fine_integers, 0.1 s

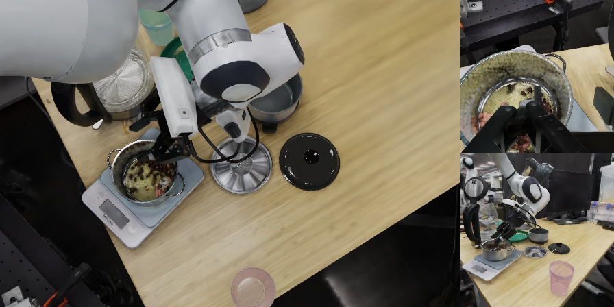R 438 -45 79, -70 40 -59, 49 87 0, 59. Camera 339 -367 861, 24 22 -94, 68 -73 0
43767,-4515,7883,-5665,-21454,-2844,5891

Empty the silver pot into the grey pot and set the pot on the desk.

42646,-3989,6755,-5590,-21727,-2805,1850
